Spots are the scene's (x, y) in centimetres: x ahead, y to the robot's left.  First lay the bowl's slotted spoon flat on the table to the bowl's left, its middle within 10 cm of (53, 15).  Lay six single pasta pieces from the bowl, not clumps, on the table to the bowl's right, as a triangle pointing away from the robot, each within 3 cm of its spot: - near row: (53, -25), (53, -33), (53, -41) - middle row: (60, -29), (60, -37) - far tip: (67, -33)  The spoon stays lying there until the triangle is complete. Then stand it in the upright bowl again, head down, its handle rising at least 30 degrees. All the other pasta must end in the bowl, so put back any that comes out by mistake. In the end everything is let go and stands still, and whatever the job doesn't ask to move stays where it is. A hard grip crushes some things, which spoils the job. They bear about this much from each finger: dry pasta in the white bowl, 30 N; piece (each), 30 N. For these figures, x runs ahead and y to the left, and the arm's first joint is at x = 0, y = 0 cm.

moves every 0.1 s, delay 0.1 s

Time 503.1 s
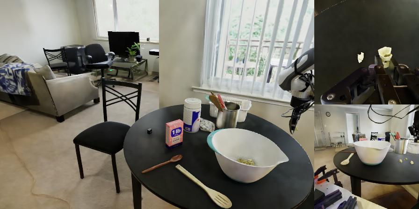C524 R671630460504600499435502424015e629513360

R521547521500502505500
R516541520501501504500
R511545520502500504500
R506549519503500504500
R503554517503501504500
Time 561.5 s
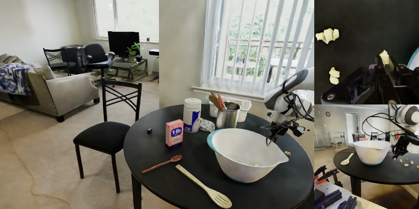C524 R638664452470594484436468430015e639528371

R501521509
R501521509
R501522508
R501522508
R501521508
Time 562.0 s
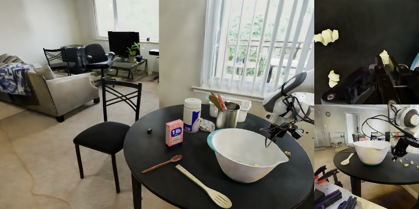C524 R637667452470594484436467430015e640529372

R502519508
R503516508
R503514508
R503513509
R503512509
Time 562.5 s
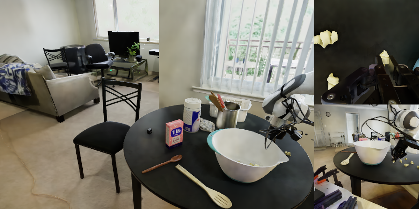C524 R637669452470594484436468431015e640531373

R503512507
R502509505
R503506503
R503502501
R503499500
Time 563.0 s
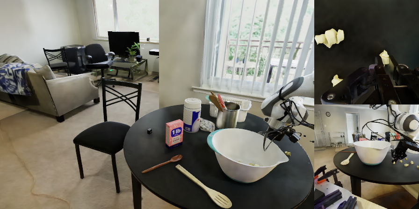C524 R637672454470594485435469430015e640533374

R502497499
R501497498
R500498497
R500498497
R500498497
R500498497
R500498497
R500498497
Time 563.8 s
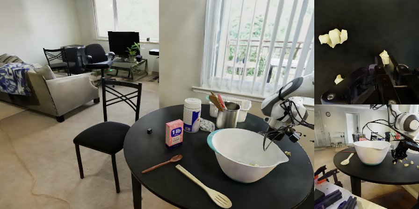C524 R638672455470594486435469431015e640534374

R500498497499500500513
R500498497499500500513
R500498497499500500511
R500498497
R500498497
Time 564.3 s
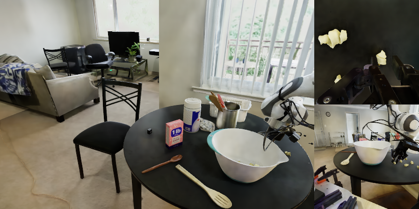C524 R638672455470594485435469431028e640533374

R500498498
R500499498
hold
hold
hold
hold
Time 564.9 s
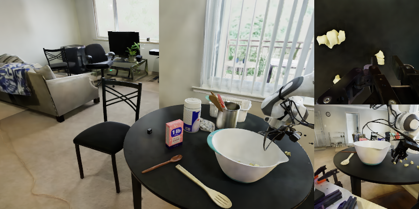C524 R638672454470594485435468431028e640532374

R504488502
R508475504
R513456508
R518440511
R520431516
R521427518
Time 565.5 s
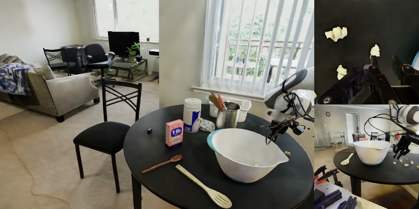C524 R642657456471594484435468431028e639527370

R518436519501506497500
R515447519501511493500
R512457518500516490500
R509462517500519489500
R507463518501521488500
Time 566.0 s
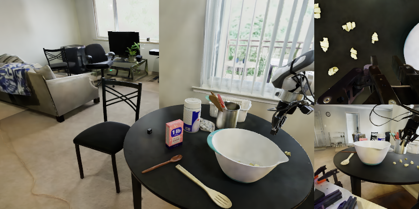C524 R648635461478597489423475441028e636519364

R507462519501521488500
R508461521502522488500
R508461522503522488500
R508462523504522489500
R508463523505522489500
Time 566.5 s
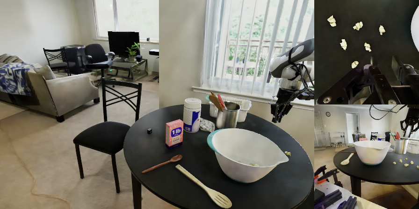C524 R651620466491599494407490466028e630514360

R507470521505518491500
R506477519504515493500
R504488515503509496500
R503496513502504498500
R502502511
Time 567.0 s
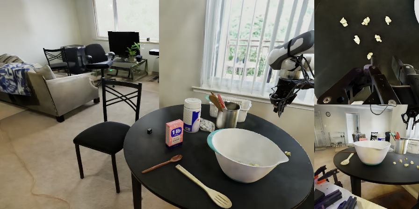C524 R652610469499600499401499483028e627511358

R501503510
R501503510
R500503510
R501503510
R501504509
R501505508
R501504506
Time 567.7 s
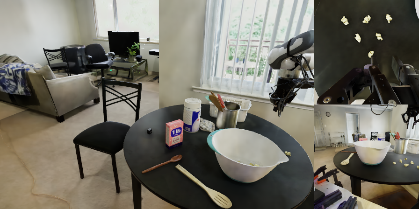C524 R652610471499600499401499483028e627512358

R501503504
hold
hold
R500498499
R500498498
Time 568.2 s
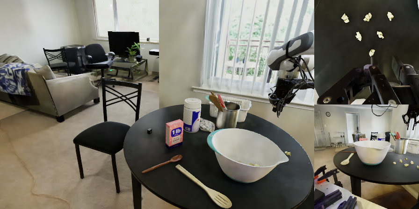C524 R653611473499600500401499483028e627513360

R499499498
R499499498
R499499498
R499499498
R500499498
R500499498
R486501494500499499521
R471503490499498499521
R458505486498496498519
R451506483498496498511
R450506481498495498500
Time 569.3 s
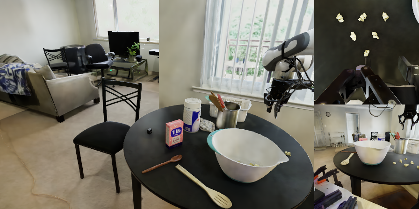C524 R643612471501600498402500480050e625512359

R463505483499497499500
R465504482499497499500
R464505482499497499500
R459506481499496499500
R465505484499497499500
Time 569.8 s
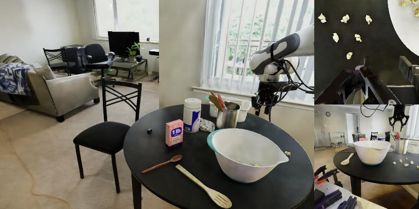C524 R628615467502600495403501474050e620510357

R463504483499497499500
R462504483499496499500
R458505482499496498500
R466504485500497499500
R465505484499497499500
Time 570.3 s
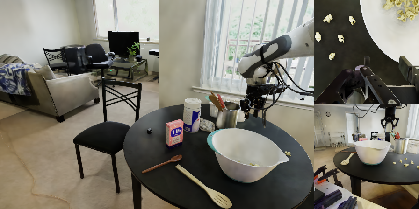C524 R613617463504600493405502469050e616508355

R464505484499497499500
R460505483499496499500
R466504485499497499500
R465504485499497499500
R464504484499496499500
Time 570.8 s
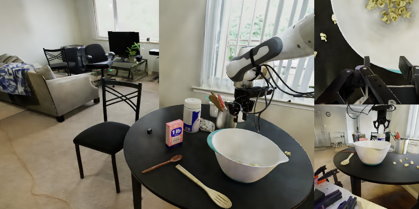C524 R599619459506599492407503464050e612508355

R460505483498496498500
R467504485498497499500
R465505485498497499500
R464506485497497499500
R460507484497496498500
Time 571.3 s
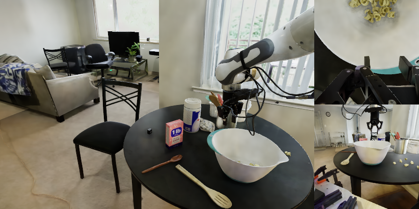C524 R584620456507599491409503460050e608508354

R467507486497497498500
R465508486496497498500
R464509486496497499500
R460509486496496499500
R467507490496497499500
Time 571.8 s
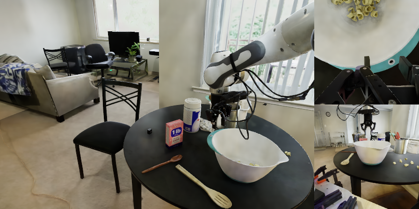C524 R570623450509599490411504455050e604509355

R465507491496497498500
R463507492496497498500
R457508491495497499500
R464507493496497499500
R463508493496497499500
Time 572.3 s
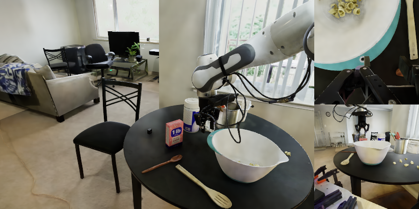C524 R555625446511599488413504450050e600511356

R462508493495497498500
R457508492495497498500
R464507494496498499500
R463510494496498499500
R463513493495497499500
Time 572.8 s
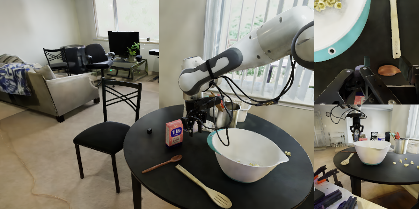C524 R542627442513598486416503446050e595515359

R459516491495496498500
R466514493496497499500
R471523493495496499500
R478532493494496498500
R480539492493495498500
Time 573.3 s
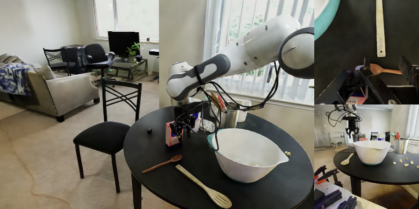C524 R530633438515598484419503441050e589520363

R485532495494496499500
R491534496495496499500
R497533497496497500500
R501533498497497500500
R500531499497497501500
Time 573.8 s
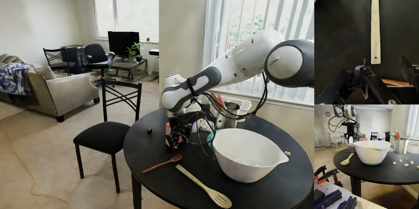C524 R528646435518596480421502438050e586526367

R500528499498497501500
R500523500498497501500
R501519500499497502500
R501515500499498502500
R501514500
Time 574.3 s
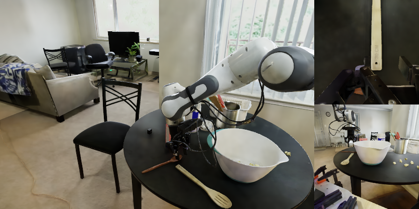C524 R528654434518596479422501437050e585530370

R503513499
R503513499
R504514498
R503511499
R503508499
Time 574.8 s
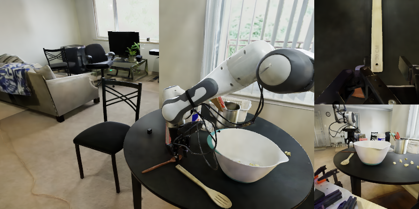C524 R528657434518596479422501437050e584531370

R502506499
R502504499
R502504499
R502504499
R502503499
R502502500
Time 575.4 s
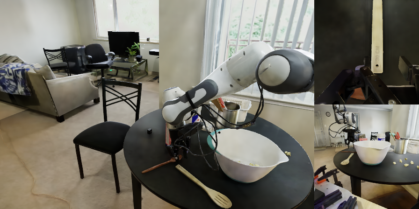C524 R528658434518596479423501436050e584532371

hold
hold
hold
R498500499
R498500499
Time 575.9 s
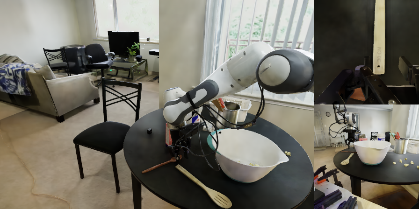C524 R529659434518596479423500436050e585532371

R498500499
R498500499
R498500499
R498500499
R498500499
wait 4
R502509497
R505518495
R507525492
R509527492500502500500
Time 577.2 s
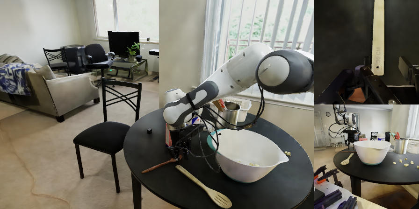C524 R529662433517596478423499436050e585533372

R509523493
R508515496
R507511497
R506508498
R506508498
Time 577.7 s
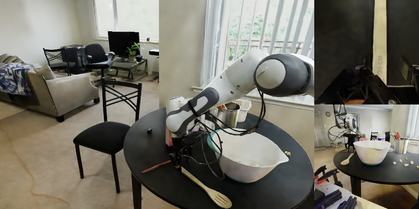C524 R531669431515596477423497437050e585535373

R506507499
R506507499
R506508499
R506509499501501497500
R506508500502501497500
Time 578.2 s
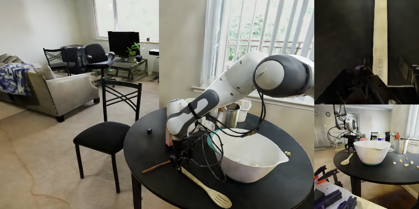C524 R531672430515596477423497437050e585536374

R506505501502501497500
R505503502502500497500
R505501502502500497500
R504500502502500497500
R504500502502500497500
R504500502502500498500
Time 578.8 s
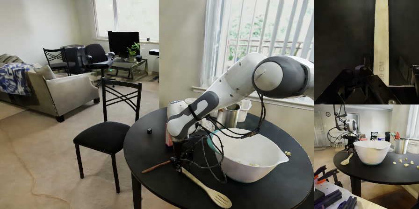C524 R532673430515596477422497437050e585536374

R503500502502500498500
R502499501
hold
hold
hold
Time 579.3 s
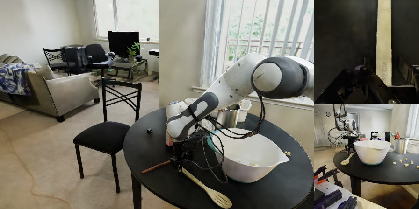C524 R532673430517596478422500437050e584536374

R501498500
R501498499
R501498499
R501498499
R501498499
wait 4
R500501500500500500460
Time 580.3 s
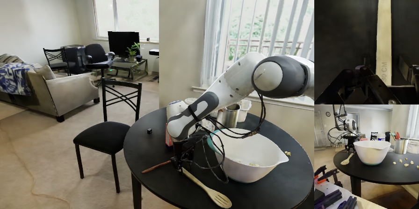C524 R533673430517596478422500437050e584536373

R500501500500500500460
R500501500500500500460
R500500500500500500461
R499500501500500500470
R499500501500500500477
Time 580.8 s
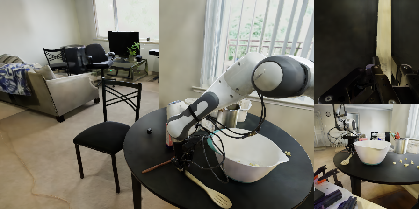C524 R533673430517596478422500437022e585535373

R499500501500500500477
R499500500500500500477
R499500501
R499500501
R499500501
R499500501
R499500501
R499500501
R500486500501500501490
R500472500
R500450499503500503490
R502432495503500503490
R504420490503500504490
R507415486502501504490
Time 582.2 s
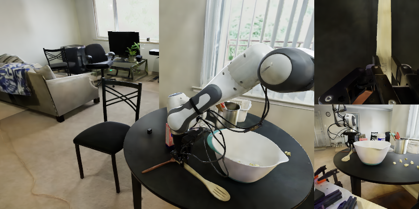C524 R531658434515598485423502436022e587527368

R509415484502501505490
R510417483501500505490
R515421490501499505490
R518424497501498506490
R526434511503498507490
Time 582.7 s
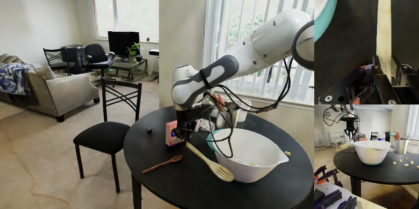C524 R533627435510599493421503438022e594512355

R532442522504499508490
R534460527504499508490
R533475528503498508490
R529486529503498508490
R517494521502498507490
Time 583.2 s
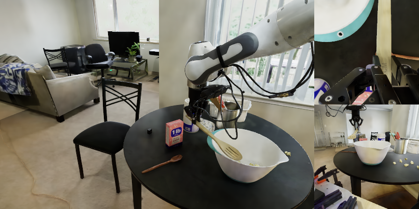C524 R546610447504600501420504440022e601505348

R516496522501498506490
R516496526501497506490
R519494533502497507490
R514495528501497507490
R516497531502498507490
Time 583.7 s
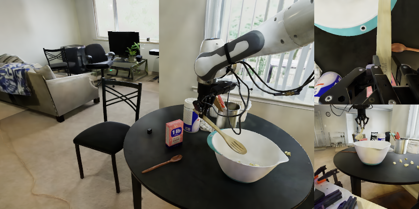C524 R555608456500600506420504440022e604505349

R516499534502498507490
R520500538503497508490
R514502532502497507490
R517505529506497510490
R519506526511497513490
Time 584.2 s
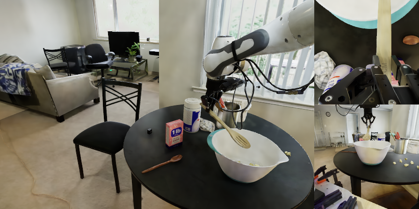C524 R564606467496599512419503441022e607506351

R515507517515497516490
R513508506518497517490
R509506493519497517490
R507504485520497517490
R509504479521498516490
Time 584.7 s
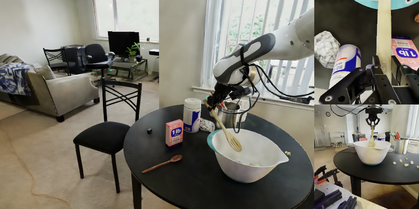C524 R568609474474591533420498441022e610505349

R511503479519498513490
R513504480516499508490
R513505483515499507490
R510504488513498506490
R507503491512498506490
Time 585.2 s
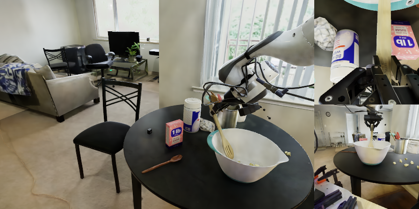C524 R571612468461577551419498441022e613502344

R506505494510498505490
R504506496508498503490
R502507497506498502490
R499505499504498502490
R497505501503498502490
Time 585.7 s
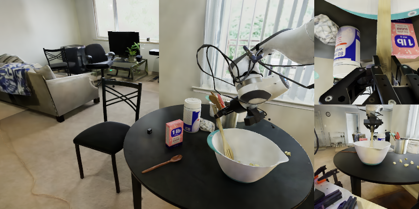C524 R574615465458571556419500441022e614502344

R496506502503498502490
R496507502503498503490
R496508502503498503490
R496507503503498503490
R496503504503498503490
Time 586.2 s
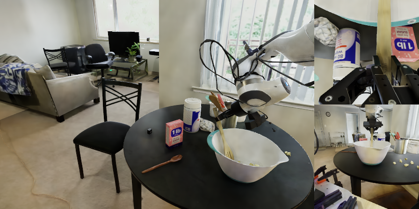C524 R575618463458571557420500441022e615502345

R495500506503498503490
R495498507503498503490
R494497507503498503490
R494497507503498503490
R495497507502499503490
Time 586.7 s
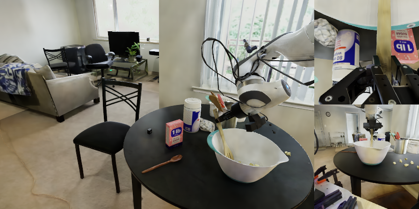C524 R574619463457570557420500440022e616503346

R497497507
R497498505
R497499503
R498500501
hold
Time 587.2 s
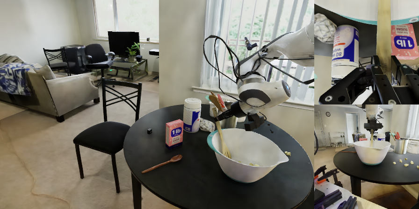C524 R573618465455568558420499439022e616503346

hold
hold
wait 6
R501500499500500499523
R501500499500500499522
R501500499500500499523
